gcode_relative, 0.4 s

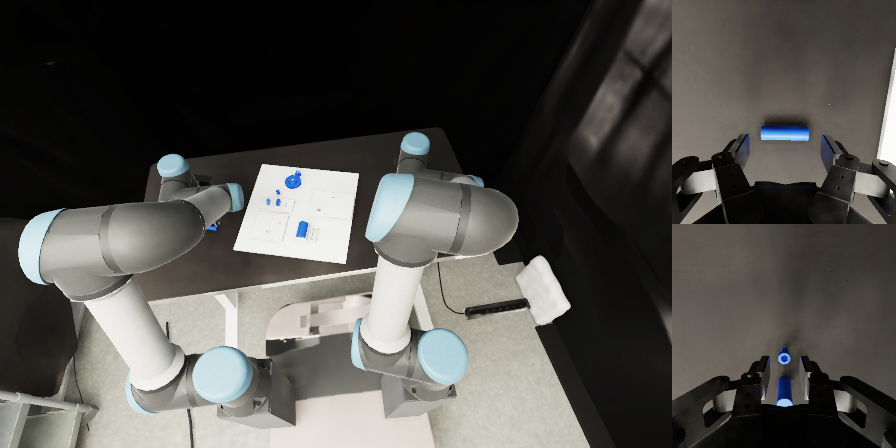R 528 -265 67, 0 0 -100, -22 -98 0, 28. L 528 405 48, 0 0 -100, -21 -98 0, 63. Camera -170 -14 1076, 53 -2 -85, -7 -100 -2

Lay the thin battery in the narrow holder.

T1 G91 G1 X0.0 Y0.0 Z0.0 A0.0 B0.0 C0.0 S27.2
T2 G91 G1 X0.2 Y0.1 Z-16.2 A0.0 B0.0 C0.0 S62.7
